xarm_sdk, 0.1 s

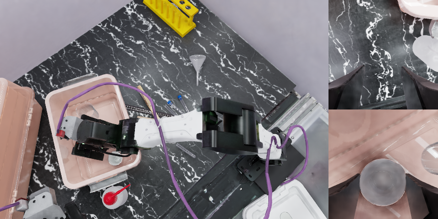R 402 99 34, 58 49 -66, 64 -76 0, 66. L 231 245 134, 54 -15 -83, -26 -97 0, 57. Camera 152 6 776, 23 -20 -95, -66 -76 1
right.set_servo_cartesian([401.8, 98.6, 34.0, -179.7, -48.9, 39.9])
right.set_gripper_position(612)
left.set_servo_cartesian([230.6, 245.5, 134.0, 180.0, -34.0, -15.0])
left.set_gripper_position(528)

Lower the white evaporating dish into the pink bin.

right.set_servo_cartesian([401.8, 98.6, 34.0, -179.6, -48.9, 39.8])
right.set_gripper_position(726)
left.set_servo_cartesian([230.5, 245.5, 134.0, 180.0, -34.0, -15.0])
left.set_gripper_position(533)
